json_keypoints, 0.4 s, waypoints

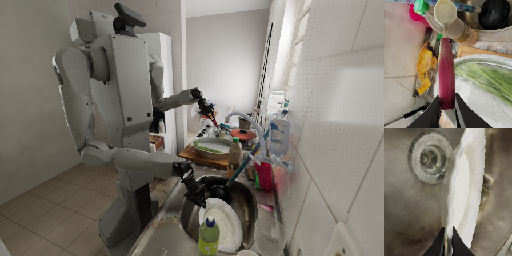R 560 30 0, 60 6 -80, 79 8 60, 7. L 366 390 305, 70 -5 -71, -64 -48 -60, 16. Base. Head 24 58. Camera 883 -434 601, -61 72 -34, 76 65 0
{"right": {"points": [488.4, 22.4, 95.7, 549.9, 28.5, -8.0, 571.0, 30.6, 8.1]}, "left": {"points": [282.1, 396.3, 390.0, 354.8, 381.6, 294.0, 377.7, 398.5, 315.3]}, "base": [0.0, 0.0, 0.000], "head": [0.418, 1.019]}

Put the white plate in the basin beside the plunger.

{"right": {"points": [491.6, 24.1, 88.8, 558.0, 30.6, -11.5, 573.6, 32.2, 1.0]}, "left": {"points": [282.1, 396.2, 390.0, 359.8, 385.2, 298.7, 372.7, 394.7, 310.6]}, "head": [0.417, 1.021]}
